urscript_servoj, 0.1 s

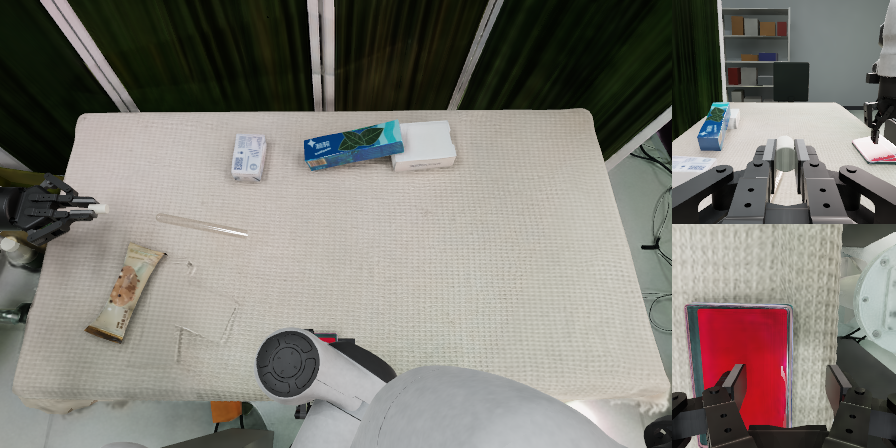R joints 28 6 23 -162 -15 167 108, 212 43 37, 2 -2 -100, -100 -5 -2, 55. L joints 57 48 -11 -95 -47 69 103, 451 440 160, 6 -100 1, -100 -6 0, 13. Camera 172 -2 859, 37 2 -93, 6 -100 1
servoj([0.4830, 0.1005, 0.4064, -2.8267, -0.2619, 2.9069, 1.8840]) # right
rq_move(90) # right
servoj([0.9981, 0.8454, -0.1954, -1.6565, -0.8185, 1.1999, 1.7891]) # left
rq_move(216) # left

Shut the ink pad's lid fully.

servoj([0.5077, 0.1729, 0.3679, -2.7995, -0.3165, 2.9489, 1.9337]) # right
rq_move(89) # right
rq_move(247) # left
